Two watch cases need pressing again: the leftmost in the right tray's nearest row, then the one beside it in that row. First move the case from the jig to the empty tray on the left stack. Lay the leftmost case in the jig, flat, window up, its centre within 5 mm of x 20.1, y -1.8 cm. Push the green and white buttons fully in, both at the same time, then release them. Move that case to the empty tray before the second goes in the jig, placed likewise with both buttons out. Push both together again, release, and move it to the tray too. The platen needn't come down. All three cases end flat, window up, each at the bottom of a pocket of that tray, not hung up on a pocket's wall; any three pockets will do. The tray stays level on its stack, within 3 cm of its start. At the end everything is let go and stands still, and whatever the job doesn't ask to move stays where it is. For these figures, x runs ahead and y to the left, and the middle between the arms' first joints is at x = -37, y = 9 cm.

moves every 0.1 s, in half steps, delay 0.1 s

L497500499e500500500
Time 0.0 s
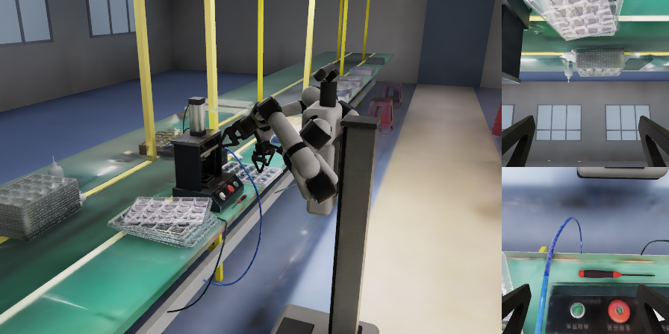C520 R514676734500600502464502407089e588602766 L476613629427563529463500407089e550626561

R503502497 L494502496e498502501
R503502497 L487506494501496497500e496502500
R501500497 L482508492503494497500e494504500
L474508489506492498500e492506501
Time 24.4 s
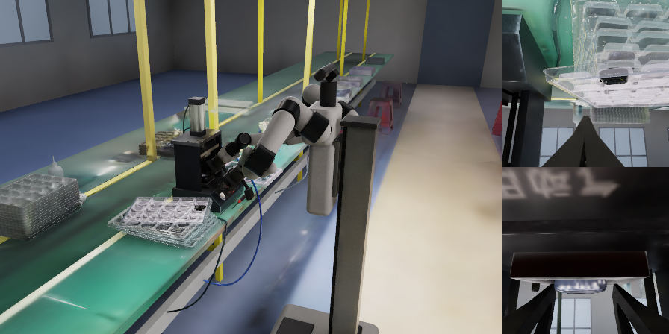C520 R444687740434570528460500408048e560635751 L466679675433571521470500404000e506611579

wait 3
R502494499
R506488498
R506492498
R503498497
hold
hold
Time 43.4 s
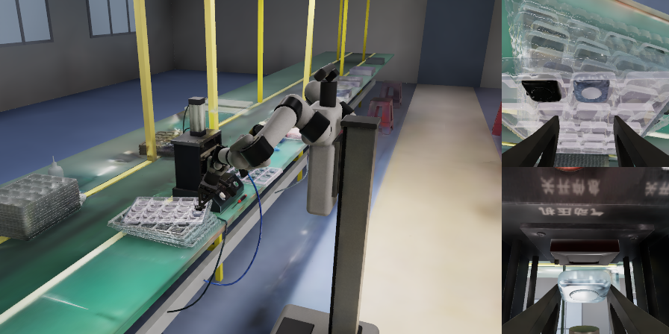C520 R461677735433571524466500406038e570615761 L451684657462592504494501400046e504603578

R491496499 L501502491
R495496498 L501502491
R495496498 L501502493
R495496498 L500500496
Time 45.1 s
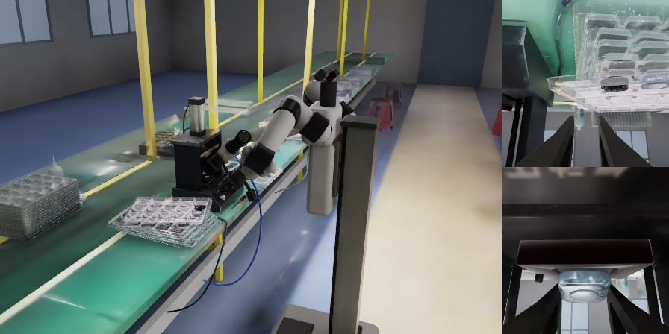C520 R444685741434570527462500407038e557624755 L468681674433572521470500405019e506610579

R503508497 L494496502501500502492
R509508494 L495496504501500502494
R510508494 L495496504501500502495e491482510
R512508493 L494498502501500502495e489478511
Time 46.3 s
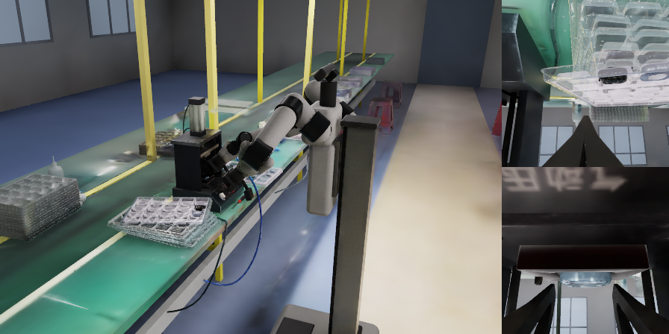C520 R445685740433570526463500407048e558624755 L465679674432570520471499404000e504607581

hold
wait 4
R517488493
R532474487
R551474482
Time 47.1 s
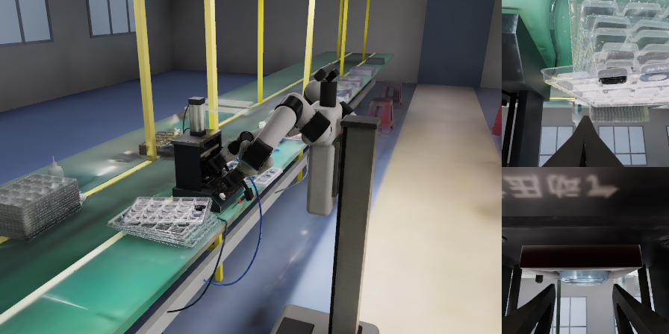C520 R447684738433569526463499407048e560623756 L466680674432570520471499404000e504607581

R562478483
R571490488500502496495 L508504519499504498500e488496518
R572498497500502496495 L515508537499506498500e480506530
R569504511500502496490 L524508575502510499500
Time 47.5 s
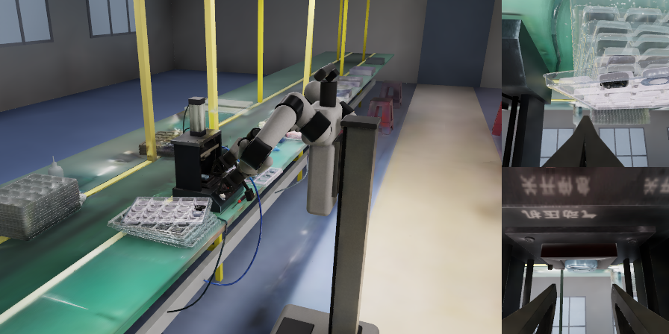C520 R459680734433570525464499407044e569618760 L467681676433571521470499405000e503607583

R570510519500502496490 L530512596502512499500
R582518532501502497490 L535520598499512498500
R594522535501500497490 L536522589499512498500
R587526538503500497490 L522522575499510498500
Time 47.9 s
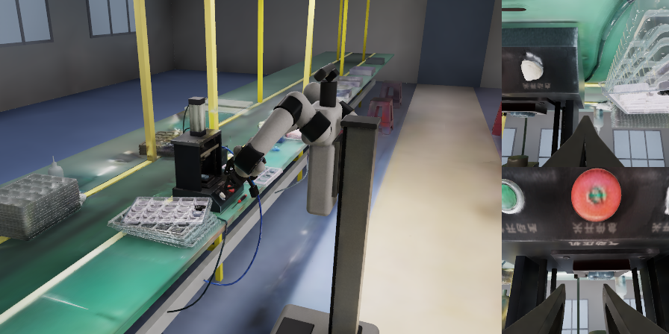C520 R474682737434571525463499407029e579612763 L473684694436572527462501408000e498615594

R570524539501500497490 L514524568497508499500
R545530536501500497490 L504530559498508501500
R531538533501500497491 L505536556499508498500
R510548535502500499493 L492536544
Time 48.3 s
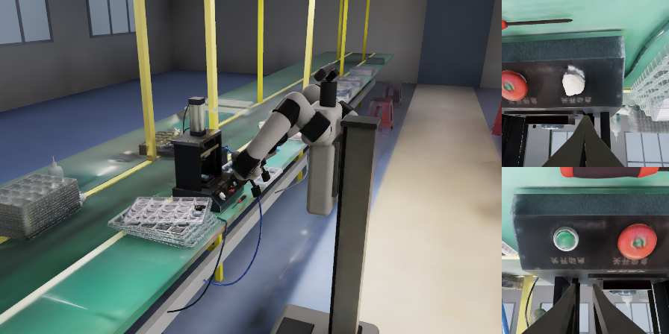C520 R487687743436572526463500407012e587606764 L475690706438573530456500410000e495623605

R496554532500500500495 L483532539
R479546524500500500495 L478530526
R464532512 L474530517
R470516506 L482520509
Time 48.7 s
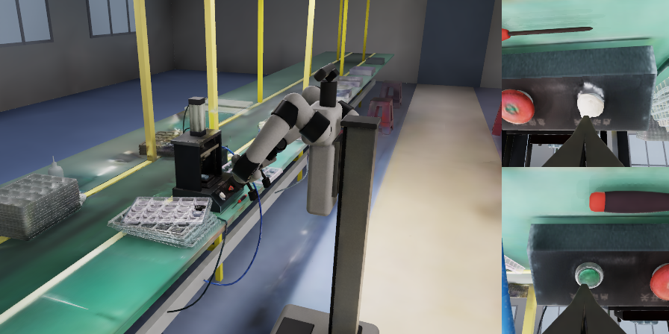C520 R486697749437573526462501408000e587611764 L472697712439573531455500411000e496628611

R484510502 L487510505
R491504499 L496504506
R490502502501498502505 L493502503
R491502504 L494502502
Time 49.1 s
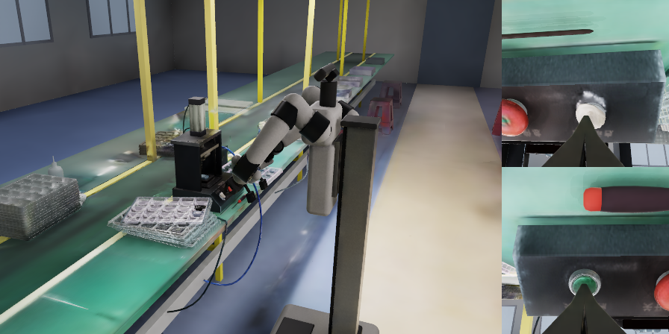C520 R484699750436573526462500407000e585614763 L470699713439573531455500411000e496629612

R493502505 L494504502
R493502505 L494504502
R491502506 L494504502
R491504506 L494504502
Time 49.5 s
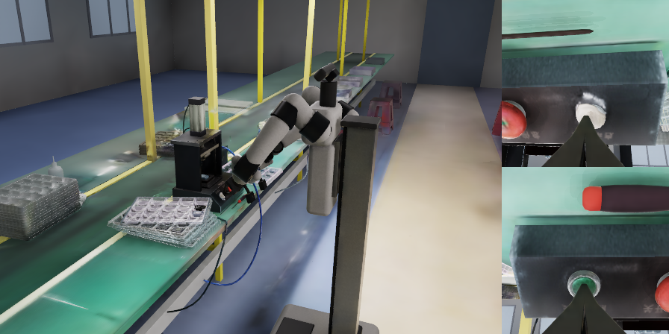C520 R483700750436572526463500407000e584615763 L469699713439573531455500411000e496630613

R491504506 L493504503
R493502505 L493504503
R493502505 L494504502
R493502505 L493504503
R493502505 L493504503
R493502505 L493504503
R493502505 L494504502
R493502505 L494504502
R493502505 L493504503
R493502505 L494504502
R493502505 L493504503
R493502505 L494504502
R493502505 L494504502
R493502505 L493504503
R506488500 L507490497
R519476494 L520476492
R538462493 L523460488498500501540
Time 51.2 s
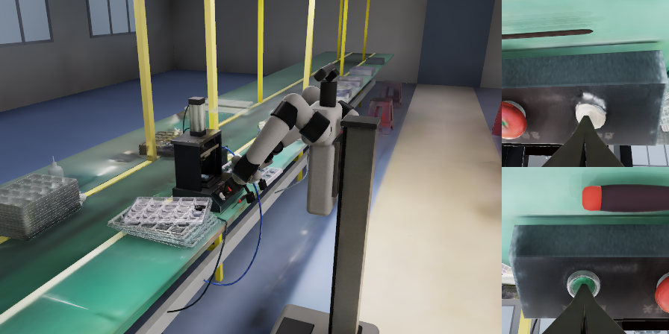C520 R484698748435572525464499407000e586612764 L471698714439573532454501411000e496629612

R553460502 L525450488498500501540
R562458514 L505444496500496504539
R563454522 L499446503500494504519
R562460525504500498540 L493452514499494503507
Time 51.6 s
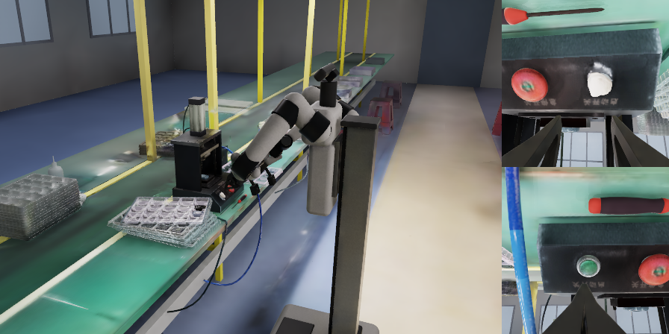C520 R495692748436573525463499407000e592603764 L475689714439572532455501411045e495626611

R554462528504500500540 L490452523499494503500
R548462534503500501534 L480452536500494504500
R548464539503500501514 L481460542500496504500
R548464550 L474466552502494504500
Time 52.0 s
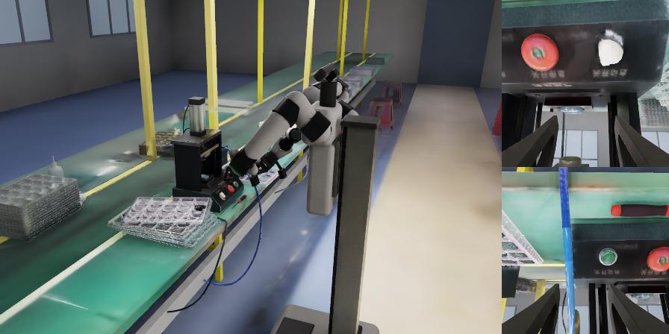C520 R508685753437573525463500407044e599587761 L473680720437572530458501409048e493625616

R548464550 L466472555499492503500
R540468546 L465478553
R530472537 L468484548501496502500
R513484521 L467498531
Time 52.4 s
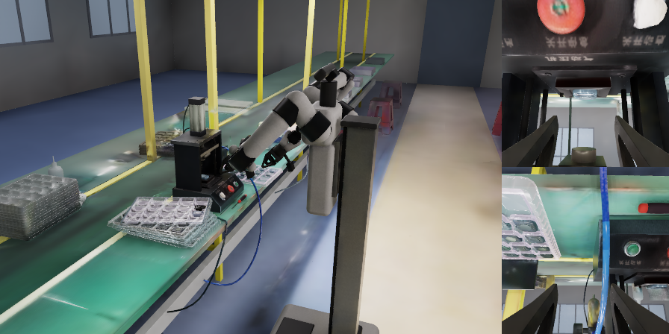C520 R516680760437573526463501407044e603577758 L467676729435571527461500408048e492625624

R502492510 L472504520
R497494503e508504493 L476504514
R496494502e510504492 L477504512
R485488506 L481504508
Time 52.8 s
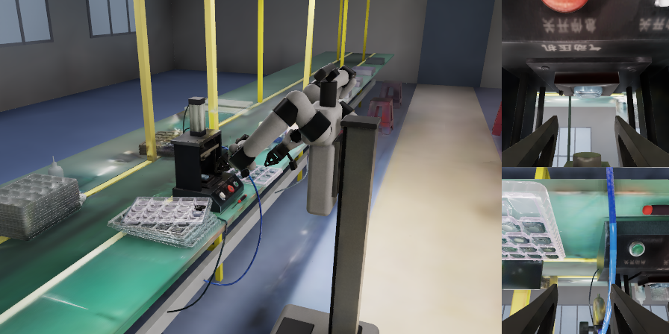C520 R519680761438574526462500408044e604575756 L462678733435571526462500407048e492625629

R482486503502496506500 L483502507
L491500504
R504504498 L494498502
L496496502
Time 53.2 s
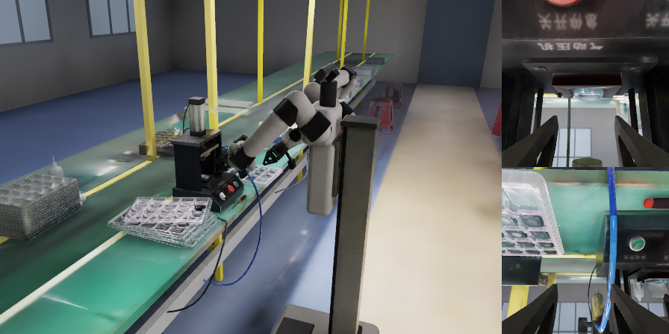C520 R517678762436572526463500407044e604575756 L460679734435571526463500407048e492625630

L496496502
L496498500
L496498500
L496498502
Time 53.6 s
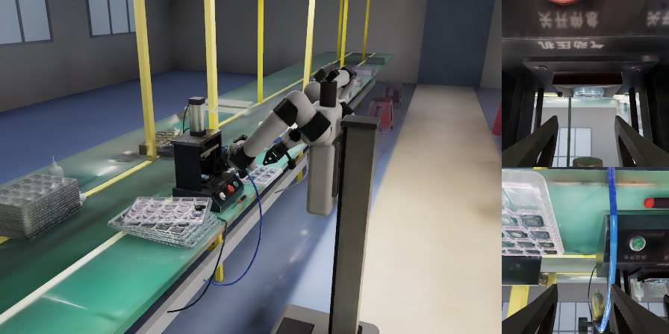C520 R517678762436572526463500407044e604576756 L460679734435571526462500407048e492625630

hold
hold
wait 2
L486508503
L473516509
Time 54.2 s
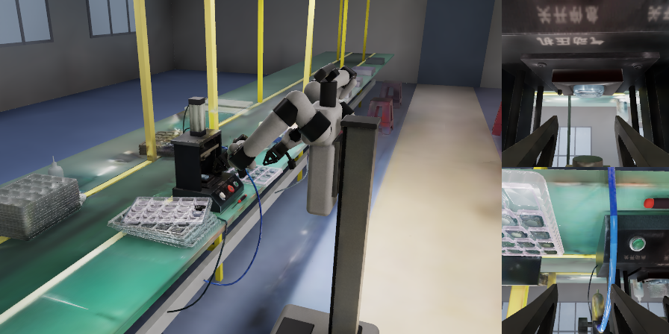C520 R517678762436572526463500407044e604576756 L458679734434571527462500407048e492625632

L454528514
L446536522
L456532518
L472524516
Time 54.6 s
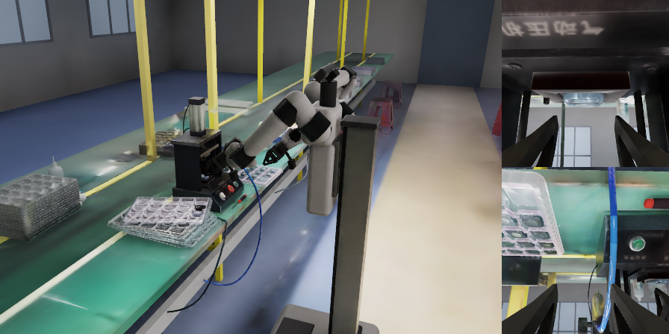C520 R517678762436572526463500407044e604576756 L448684737434570526463499407048e493626636

L489518509
L500512511
L499512503
L498512501
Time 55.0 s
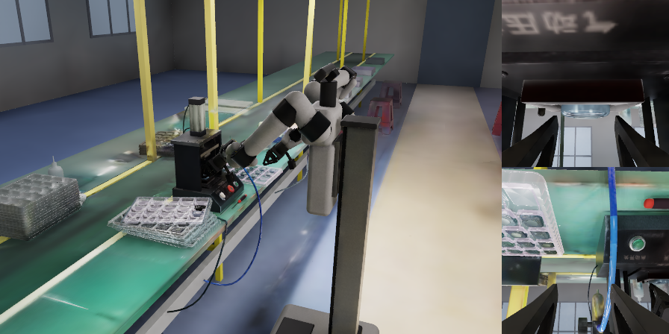C520 R517678762436572526463500407044e604576756 L445686739434570527462500407048e494626639

L500508500
L503508501
L503508501
L502508499
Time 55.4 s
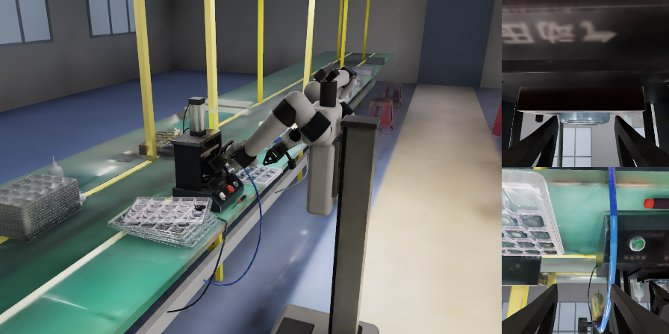C520 R517678762436572526463500407044e604576756 L445687739434570527462499407048e494626640

L502508499500500500495
L502508499500500500495
L504508498500500500490
L506508500501500497490
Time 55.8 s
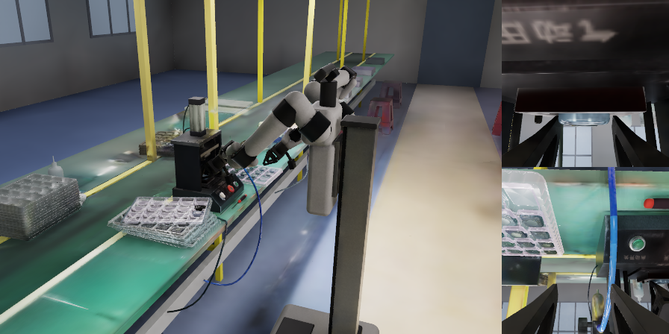C520 R517678762436572526463500407044e604576756 L445688739433570527462499408042e494627640

L506508498501500497490
L504506498499500498492
L504506500499502498495
L504504498501500497495
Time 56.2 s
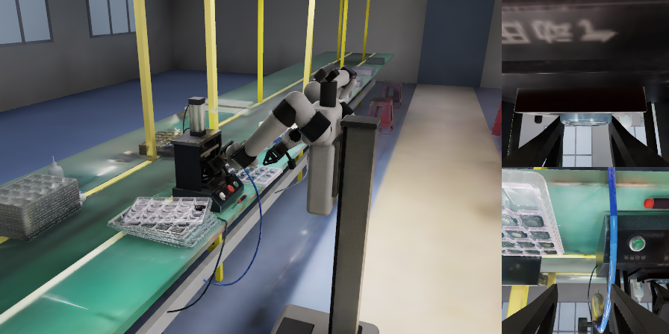C520 R517678762436572526463500407044e604576756 L445688739433570527462499408038e494627640

L502504499502500499505
L504504500
L504504500
L504504500
